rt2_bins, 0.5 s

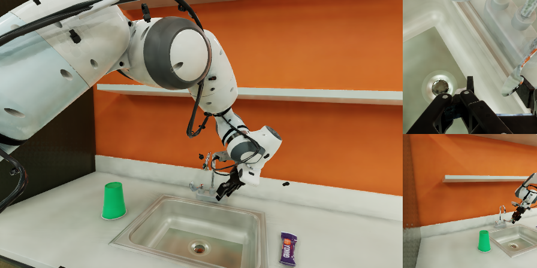R 654 -245 185, 26 48 -84, 87 -49 -1, 55. Camera -100 -353 560, 95 27 -16, 28 -96 4

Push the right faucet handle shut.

0 128 128 128 128 128 128 94
